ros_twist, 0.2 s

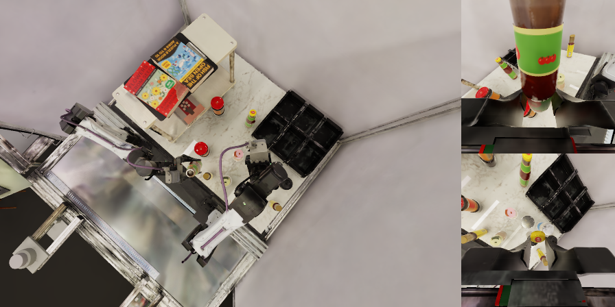R 310 -300 312, 59 28 -75, 67 -69 27, 32. L 141 -105 248, 65 -76 -8, -75 -61 -24, 47. Camera 200 -243 1024, 9 9 -99, 64 -77 -1

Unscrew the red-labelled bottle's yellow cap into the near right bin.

right_twist: {linear: {x: 0.175, y: -0.149, z: -0.148}, angular: {x: 0.17, y: 0.17, z: -0.63}}
right_gripper: {position: 0.017}
left_twist: {linear: {x: -0.022, y: -0.034, z: -0.002}, angular: {x: -0.24, y: 0.18, z: 0.02}}
left_gripper: {position: 0.032}
